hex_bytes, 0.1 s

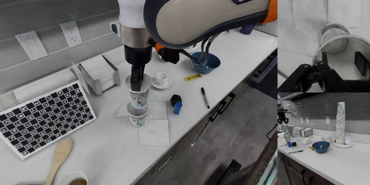R 0 350 348, 0 100 1, -10 1 -99, 49. Camera 581, 0 74 67, 100 -1 0

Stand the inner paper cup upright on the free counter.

80080080080080080072A
